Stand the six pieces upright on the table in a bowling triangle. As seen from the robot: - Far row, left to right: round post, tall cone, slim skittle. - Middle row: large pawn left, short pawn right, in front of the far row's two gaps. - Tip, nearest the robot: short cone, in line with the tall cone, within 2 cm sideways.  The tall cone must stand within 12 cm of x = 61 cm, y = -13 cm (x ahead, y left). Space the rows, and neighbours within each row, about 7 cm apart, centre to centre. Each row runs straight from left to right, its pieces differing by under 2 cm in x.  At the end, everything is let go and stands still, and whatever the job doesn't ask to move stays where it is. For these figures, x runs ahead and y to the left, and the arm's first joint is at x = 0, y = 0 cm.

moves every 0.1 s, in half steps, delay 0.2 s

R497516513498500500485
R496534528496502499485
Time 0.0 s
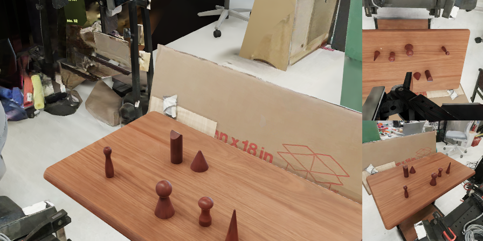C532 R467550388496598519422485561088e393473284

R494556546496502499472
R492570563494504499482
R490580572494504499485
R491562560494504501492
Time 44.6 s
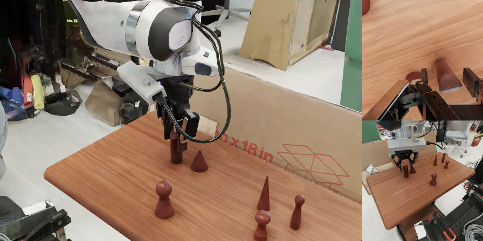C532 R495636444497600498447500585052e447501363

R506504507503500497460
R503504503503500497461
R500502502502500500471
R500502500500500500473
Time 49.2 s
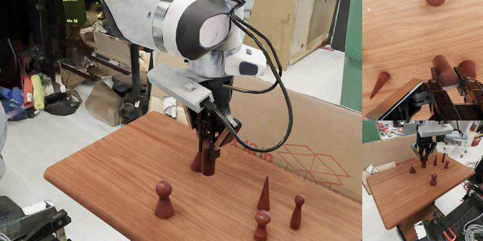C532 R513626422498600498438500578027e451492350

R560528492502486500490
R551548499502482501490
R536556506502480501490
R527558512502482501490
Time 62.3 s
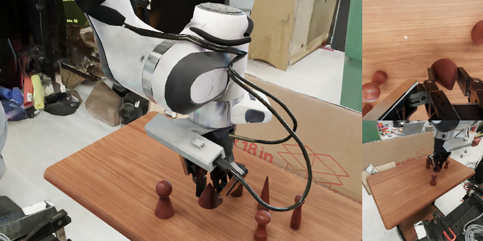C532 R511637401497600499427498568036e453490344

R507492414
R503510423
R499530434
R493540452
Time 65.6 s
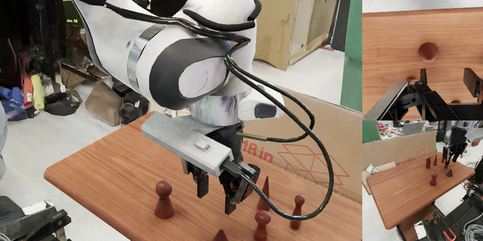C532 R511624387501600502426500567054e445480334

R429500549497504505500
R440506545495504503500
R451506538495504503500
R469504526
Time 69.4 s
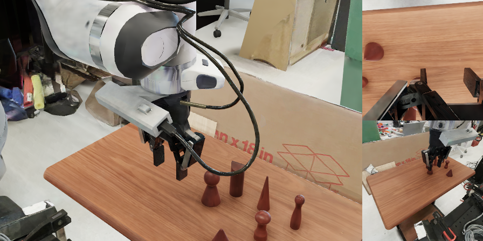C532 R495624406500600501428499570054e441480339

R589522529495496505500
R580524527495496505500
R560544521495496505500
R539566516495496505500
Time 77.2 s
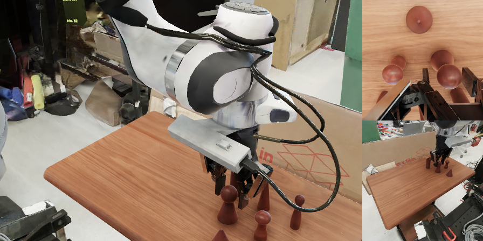C532 R521636401499600500427499568049e455491344

R485356489499500502539
R480352486499500502539
R478398485497500505537
R476446483497498505528
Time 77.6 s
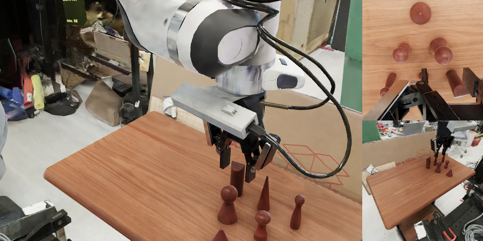C532 R523619402501600501427500569056e450485339

R478486485497498505518
R482508486495498505510
R485514487495498505500
R488510491497498505500
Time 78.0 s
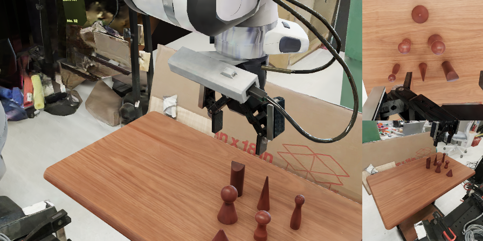C532 R522608401501600502428499569088e444480335

R490508494
R495504497
hold
hold
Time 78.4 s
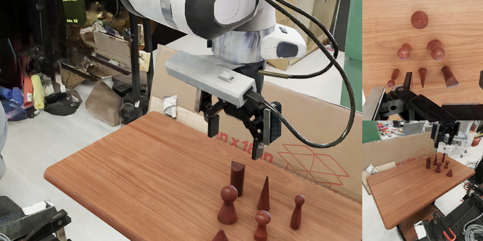C532 R520609400499600500428499569088e444480335

hold
hold
hold
hold
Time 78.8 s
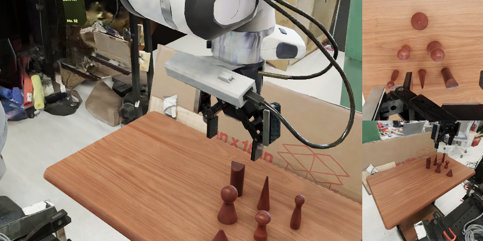C532 R520609400499600500427499568088e444480335

hold
hold
hold
hold
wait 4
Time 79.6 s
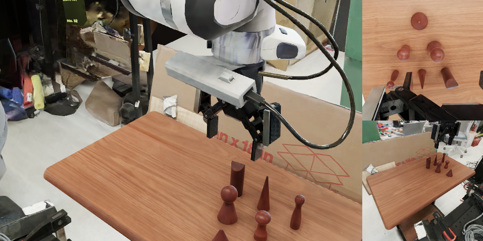C532 R520609400498600500427499569088e444480335

done
